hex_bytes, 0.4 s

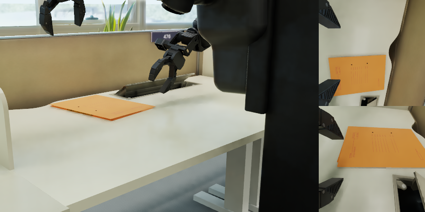R -14 316 1542, -53 73 -44, 44 68 59, 87. L -309 87 1290, -6 94 34, 63 -23 74, 107. Camera 389, 0 25 97, 100 0 0

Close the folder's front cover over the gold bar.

7C67675F4805811808000800800800800800800001
